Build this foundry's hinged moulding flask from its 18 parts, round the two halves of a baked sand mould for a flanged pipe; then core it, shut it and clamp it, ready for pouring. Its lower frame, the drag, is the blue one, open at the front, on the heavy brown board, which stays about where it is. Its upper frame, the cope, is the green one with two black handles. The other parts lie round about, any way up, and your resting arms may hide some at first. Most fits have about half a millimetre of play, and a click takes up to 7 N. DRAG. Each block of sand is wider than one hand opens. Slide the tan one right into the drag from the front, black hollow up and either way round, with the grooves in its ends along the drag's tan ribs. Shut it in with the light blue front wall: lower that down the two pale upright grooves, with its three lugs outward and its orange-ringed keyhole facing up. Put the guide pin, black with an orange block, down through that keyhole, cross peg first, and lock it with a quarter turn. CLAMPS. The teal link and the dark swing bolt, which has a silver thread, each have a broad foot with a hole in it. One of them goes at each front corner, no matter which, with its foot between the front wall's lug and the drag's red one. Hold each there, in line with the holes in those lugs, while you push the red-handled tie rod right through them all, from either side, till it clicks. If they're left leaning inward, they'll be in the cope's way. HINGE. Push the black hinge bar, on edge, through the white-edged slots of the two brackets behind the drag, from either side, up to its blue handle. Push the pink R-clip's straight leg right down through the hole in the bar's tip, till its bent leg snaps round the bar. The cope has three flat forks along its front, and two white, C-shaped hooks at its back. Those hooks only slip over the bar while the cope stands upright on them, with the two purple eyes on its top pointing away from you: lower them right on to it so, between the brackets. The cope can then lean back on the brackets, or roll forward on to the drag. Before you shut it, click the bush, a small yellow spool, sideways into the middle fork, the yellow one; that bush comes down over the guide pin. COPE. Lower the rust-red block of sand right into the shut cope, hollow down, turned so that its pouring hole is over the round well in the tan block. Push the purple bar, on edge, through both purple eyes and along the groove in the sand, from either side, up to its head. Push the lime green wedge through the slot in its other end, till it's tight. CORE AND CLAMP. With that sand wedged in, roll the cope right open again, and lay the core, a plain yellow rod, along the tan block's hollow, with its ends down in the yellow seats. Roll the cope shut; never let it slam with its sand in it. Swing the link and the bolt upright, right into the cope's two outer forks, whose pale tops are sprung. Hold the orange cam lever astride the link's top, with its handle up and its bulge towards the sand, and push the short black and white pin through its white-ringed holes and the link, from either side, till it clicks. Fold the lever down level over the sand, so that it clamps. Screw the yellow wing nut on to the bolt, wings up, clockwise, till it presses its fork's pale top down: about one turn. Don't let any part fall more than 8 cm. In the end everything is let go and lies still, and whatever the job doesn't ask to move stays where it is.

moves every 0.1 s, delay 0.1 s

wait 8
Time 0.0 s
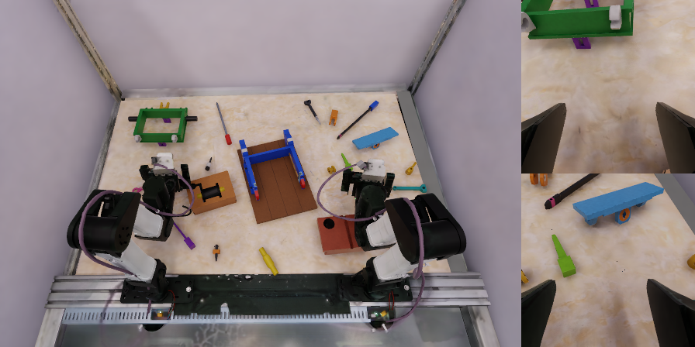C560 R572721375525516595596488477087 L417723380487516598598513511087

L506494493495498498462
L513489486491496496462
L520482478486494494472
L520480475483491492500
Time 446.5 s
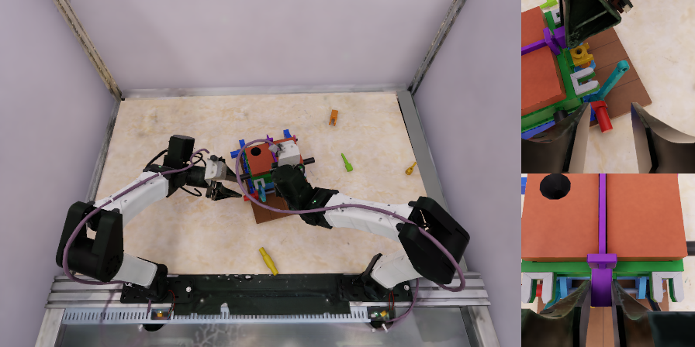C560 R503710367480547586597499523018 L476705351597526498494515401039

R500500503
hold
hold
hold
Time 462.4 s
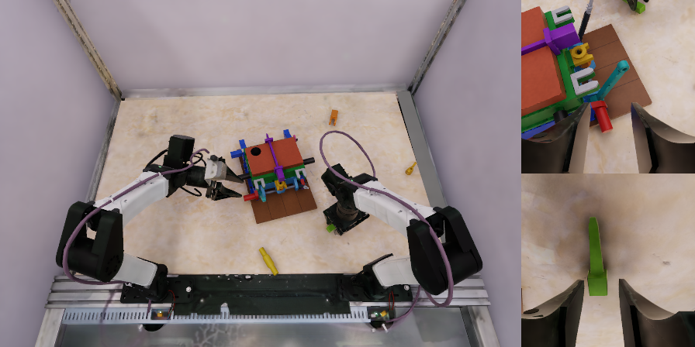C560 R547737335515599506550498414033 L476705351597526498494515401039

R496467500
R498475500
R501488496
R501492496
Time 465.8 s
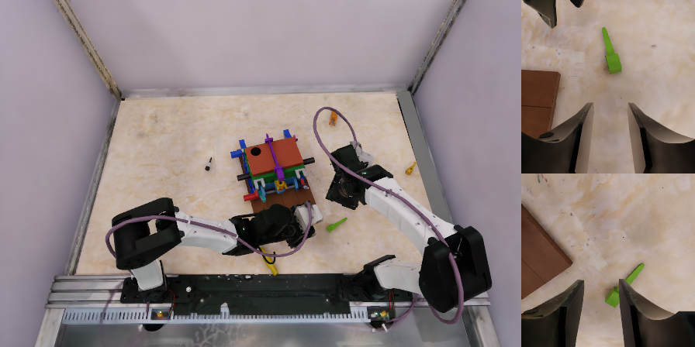C560 R548722352509591541592508463033 L529723326584540536537505407033

R497492526512481500500 L536508505501482492500
R497492528513479499500 L525500508501485492500
R497492530514476499500 L515491511501488491500
R497491531515474498500 L508483513502491491500
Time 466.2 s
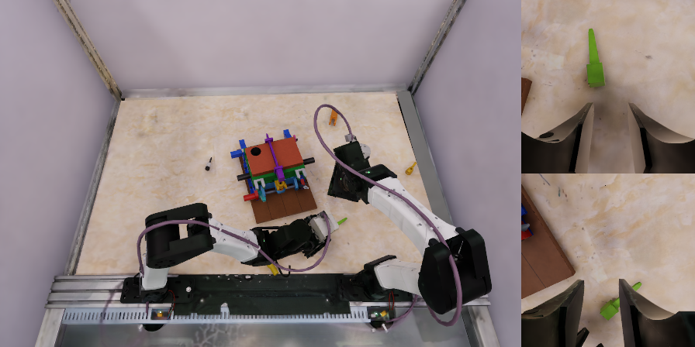C560 R548719358504587549597508478033 L537731324580541543545505411033

R497491532515473498500 L507481513502492491500
R497491532516472497500 L506483512502493492500
R496490533516472498500 L506484511502494493500
R495494526513478499500 L506486509502495493500
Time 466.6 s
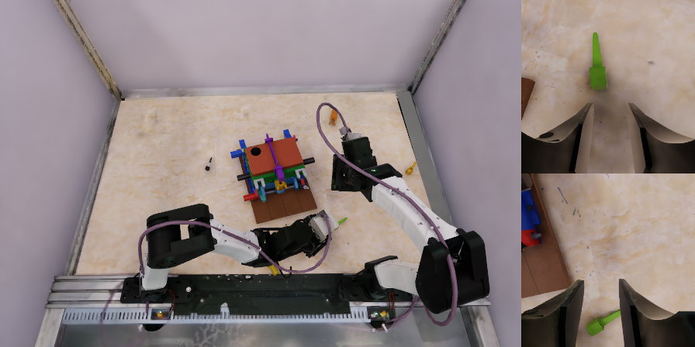C560 R549716364494582557600507500033 L538730325580539547549504413033

R495495524512479499500 L505490506501497495500
R495496523512480499500 L502495504
R496497523511481499500
R496498520510485499500 L499503500
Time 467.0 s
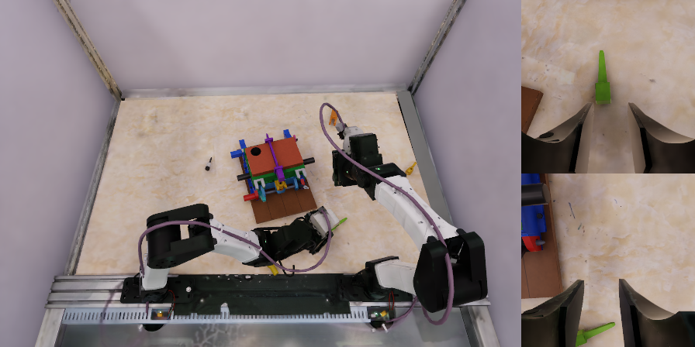C560 R549714369486577562599504517033 L539726327580533550552502415033

R495498518509486500500 L499504500
R495497518509487500500 L499503500
R496497519509487500500 L499503500
R496496520509487500500 L499503500
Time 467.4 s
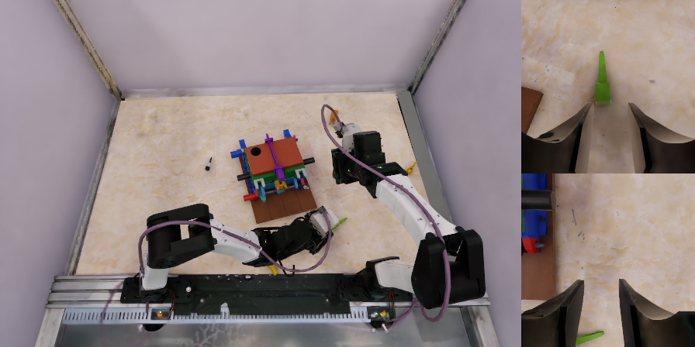C560 R549714371481575564596501527033 L539726327580533550553502415033

R496495521510487500500 L499503500
R496494519509489501500 L499503499
R495492517509492501500 L499502499
R495492516508494502500 L499502499
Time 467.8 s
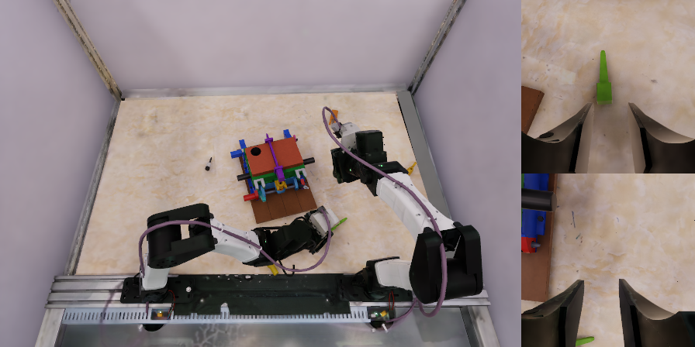C560 R549714373477574563594499535033 L539726327580533550553502415033

R495492515508495502500
R495492515507496502500 L499501499
R496493514507496502500
R497493513506497502500
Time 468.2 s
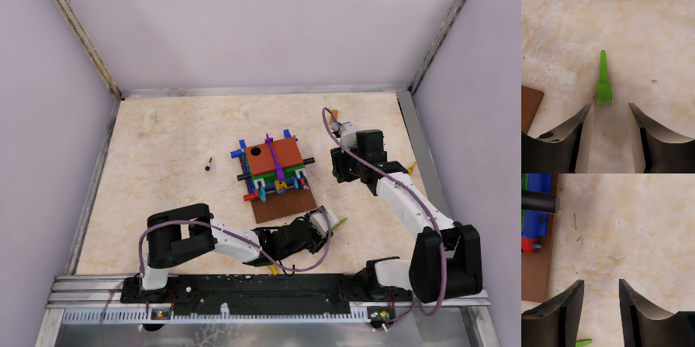C560 R548714373476573564593499537033 L539726327580533551553502415033

R498493511506498502500
R498494508504499501500
R499496505
hold
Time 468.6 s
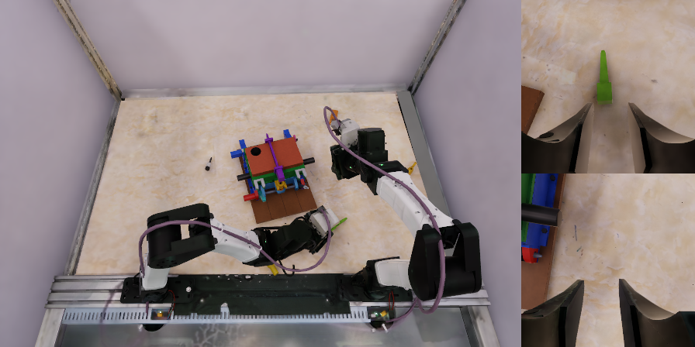C560 R547713376473569567592498539033 L539726327580533550553502415033

hold
hold
hold
hold
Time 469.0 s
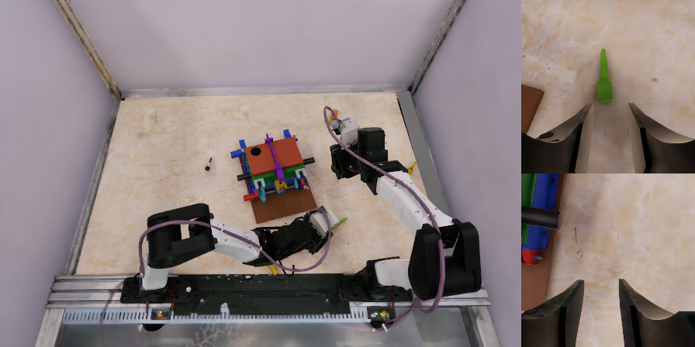C560 R547712377473569567592498539033 L539727327579534550553503415033

hold
R500501498
R500502498
R500502498 L504506506500499500500
R500502498 L507511510500498500500
R500502498 L509515513500497500500
R500502498 L510514512
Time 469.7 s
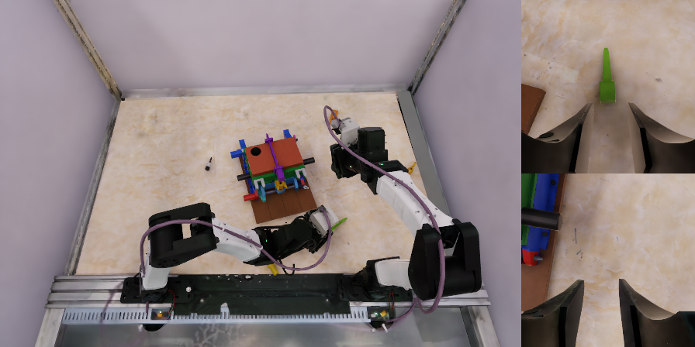C560 R547712377473569567592498539033 L539728329578535551554503416033

R501501498 L511509509
R501502498 L513502507500499496500
R501502498 L515499507500499495500
R500501498 L514498505500499495500
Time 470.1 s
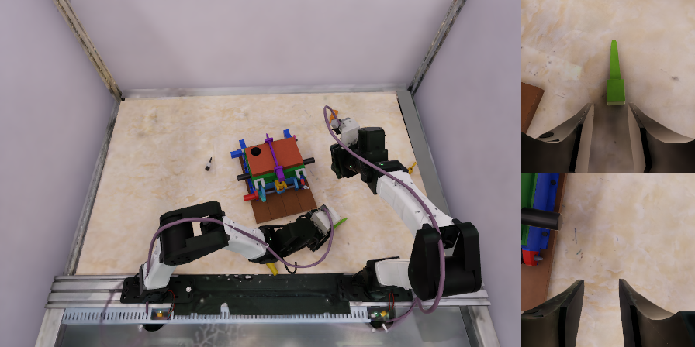C560 R547712377473569567592498539033 L541734331576537552555504417033

R500502498 L512499504500500495500
R501501498 L512501504500500496500
R501501499 L512501505501500496500
L512499504501500496500
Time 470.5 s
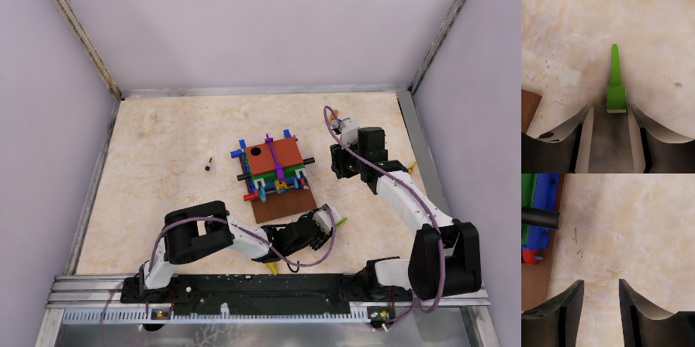C560 R547712377473569567592498539033 L542735332576537553556504417033

L510497502501500496500
L508495501501500496500
L508495501501500496500
L508495501500500496500
L508495501500500496500
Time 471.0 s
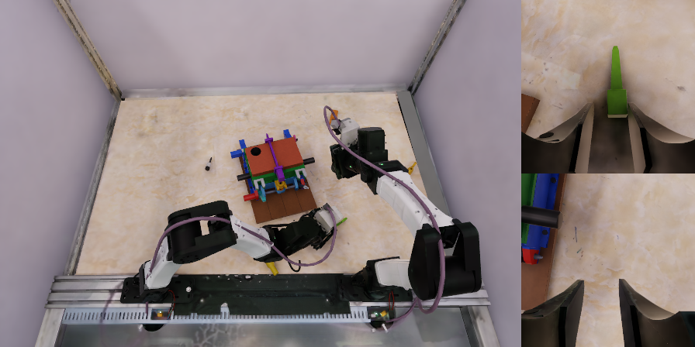C560 R547712376473569567592498539033 L543736333576537553556504417033

L507496501500500496500
L504497500
L502499500
hold
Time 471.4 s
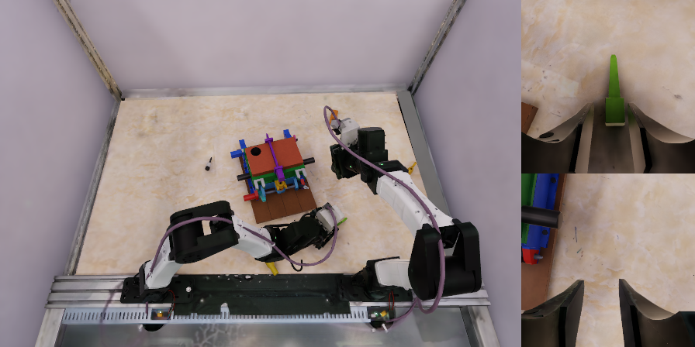C560 R547712376473569567592498539033 L544735333577534553556503417033

hold
hold
hold
L499501499500501501466
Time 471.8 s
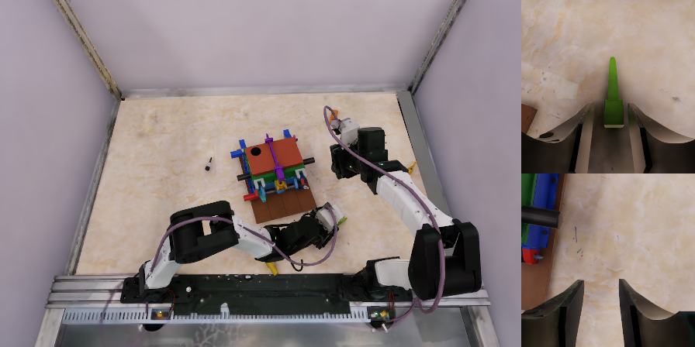C560 R547712376473569567592498539033 L545735333578534553556502417033

L499501499500501501466
L499501500500500501479
L499501500500500501483
L499501500500500501483
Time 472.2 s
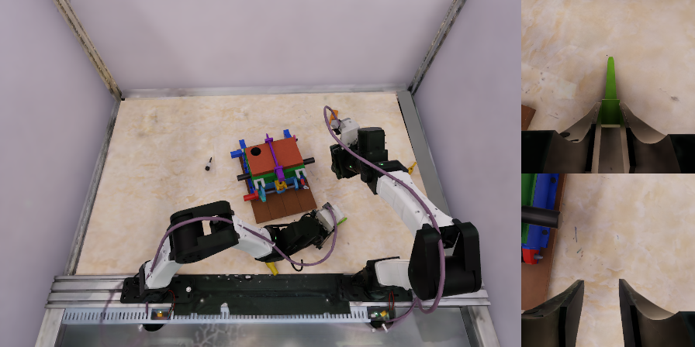C560 R547712376473569567592498539033 L545735333578534553556501417017

L499501500500500501483
L499495500
L499488500
L499477499
L499467498
L498468498
L500470499
L501477499
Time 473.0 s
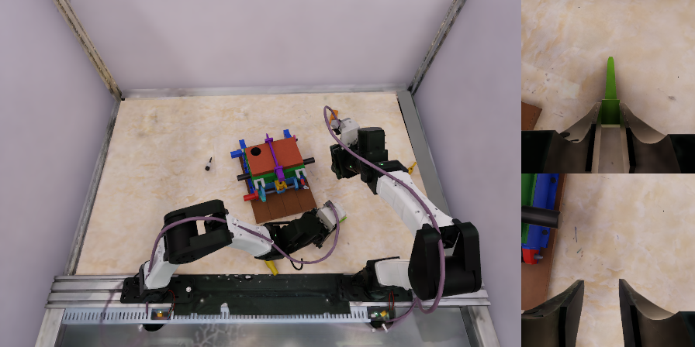C560 R547712376473569567592498539033 L544730333577535553556502417017

L500486498
L500487498
L502485499
L503486499501500497490
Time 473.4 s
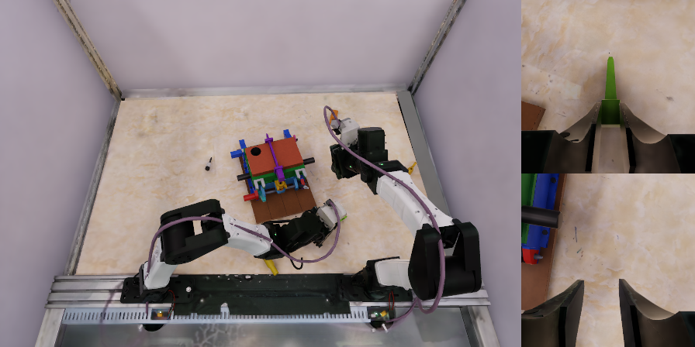C560 R547712376473569567592498539033 L544729333577537552555502417017

L503490499
L502496499
hold
hold
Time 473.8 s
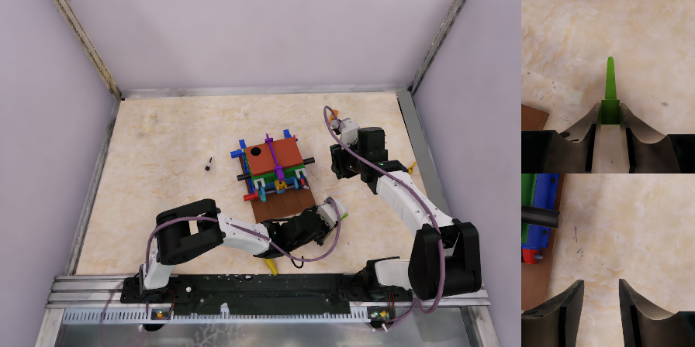C560 R547712376473569567592498539033 L544726333578535553556502417017

hold
R494499506501497504500 L496487504
R489497513502495508500 L491473508501501500490
R485495519502493511500 L488462511
R481491525504492514500 L484454514501502499490
R478484529506491516500 L481458517501503501490
R476479530508490517500 L480468516500504504490
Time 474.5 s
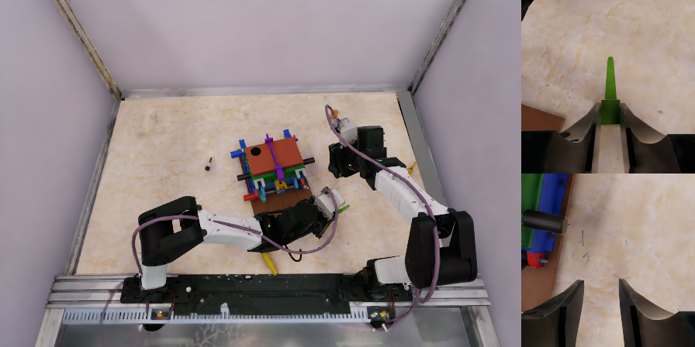C560 R544715379464569563590507544033 L541710336579530553556499417017

R476478531508490517500 L478475516500505505490
R476479530508489517500 L475478516500506506490
R476480529507489517500 L474480516500506505490
R476479529507489517500 L471482519501507505490
